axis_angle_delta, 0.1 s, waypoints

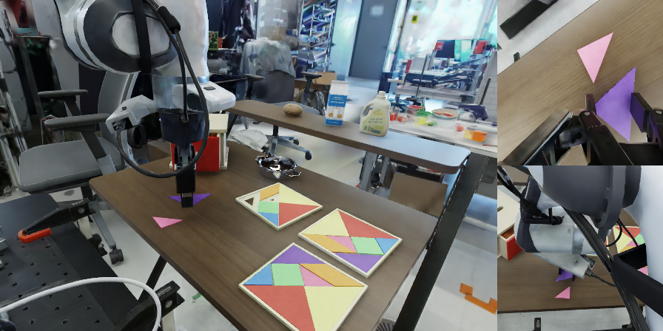R 497 55 44, -2 -1 -100, 52 85 -2, 41. Camera 249 -348 318, 65 64 -41, 71 -70 4

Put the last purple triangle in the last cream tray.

position: 6.5 -2.2 0.4; rotation: 0.00 -0.03 -1.00 47.4; gripper: 0.1
